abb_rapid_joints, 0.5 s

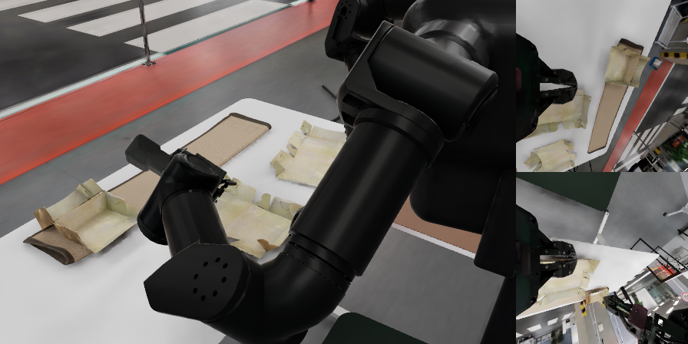R joints 99 -154 -30 -128 -42 29 -65, 267 -18 35, 59 58 -56, 69 -1 72, 2. L joints -21 54 -36 -116 108 31 46, 460 135 112, 52 -36 -77, -2 -91 41, 0. Camera -95 757 737, 43 -73 -54, -86 -51 0
T_ROB_R: MoveAbsJ [99.2,-153.5,-30.3,-127.9,-42.4,29.5,-65.4], vmax, fine, tool0;
T_ROB_R: g_MoveTo 1.7;
T_ROB_L: MoveAbsJ [-21.4,53.7,-36.2,-115.6,108.5,31.4,45.6], vmax, fine, tool0;
T_ROB_L: g_MoveTo 0.0;

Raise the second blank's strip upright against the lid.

T_ROB_R: MoveAbsJ [99.6,-153.7,-30.3,-127.6,-42.4,29.7,-65.6], vmax, fine, tool0;
T_ROB_R: g_MoveTo 18.5;
